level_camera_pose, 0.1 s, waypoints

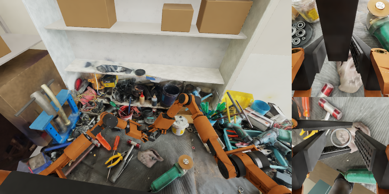R 39 744 438, -41 91 -5, 90 41 11, 45. L 36 754 436, 70 71 9, 14 -1 -99, 31. Base. Head 8 44. Camera 927, 0 69 72, 100 0 0
R510686359459591495590541511045 L509689359570571509514499401031 B500500500 E500500

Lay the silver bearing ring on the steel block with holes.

R510684359459591494590541511046 L509689359570571509513500401000 E499498
